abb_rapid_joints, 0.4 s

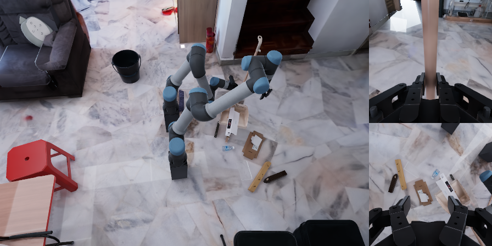R joints -184 -69 23 -41 -92 -218, 521 -159 906, -5 -2 -100, -56 83 1, 60. L joints -196 -61 130 -223 -79 -9, 632 261 458, 89 -5 -45, -3 -100 6, 17. Camera -50 -978 1971, 8 53 -84, 99 -14 0
T_ROB_R: MoveAbsJ [-184.0,-68.8,22.5,-41.0,-91.7,-217.8], vmax, fine, tool0;
T_ROB_R: g_MoveTo 60.3;
T_ROB_L: MoveAbsJ [-195.7,-60.5,130.4,-223.1,-79.0,-9.3], vmax, fine, tool0;
T_ROB_L: g_MoveTo 16.7;

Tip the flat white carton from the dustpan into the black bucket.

T_ROB_R: g_MoveTo 60.5;
T_ROB_L: MoveAbsJ [-181.7,-69.4,134.0,-215.4,-71.3,-14.8], vmax, fine, tool0;
T_ROB_L: g_MoveTo 0.0;
